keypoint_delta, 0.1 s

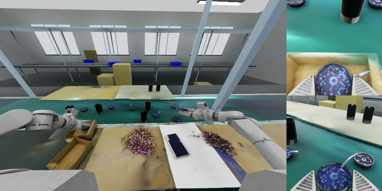R 365 499 584, -53 44 73, 80 -4 60, 63. L -468 539 439, -10 81 57, 98 -1 18, 63. Base. Camera 573, 0 50 87, 100 0 0

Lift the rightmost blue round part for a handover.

R488497499534498527470499478 L500500500461500492540500507 B500500500
